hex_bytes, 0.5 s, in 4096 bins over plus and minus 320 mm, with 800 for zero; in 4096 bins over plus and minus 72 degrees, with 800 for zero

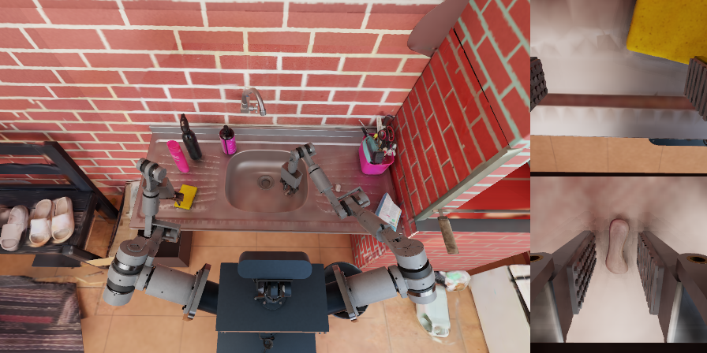R 130 1337 654, 0 100 -1, 71 0 -71, 27. L -407 1188 511, 1 100 -1, 100 -1 1, 81. Camera 1246, 1 88 48, 100 -1 0

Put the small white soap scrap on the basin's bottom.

81F82859D7E57D3755A0E800800800800800800000
